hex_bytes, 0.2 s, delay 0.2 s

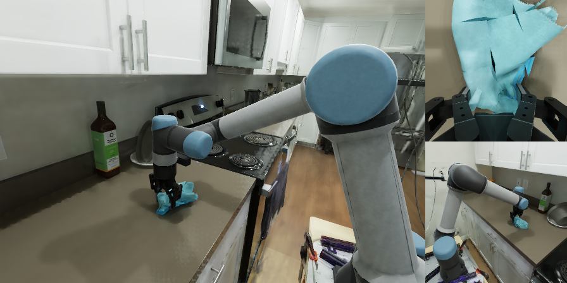R -135 454 608, 0 100 0, 83 0 -56, 55. Camera 480, 2 34 94, 100 -7 0

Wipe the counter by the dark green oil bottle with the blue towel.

8987E98018008008006F7
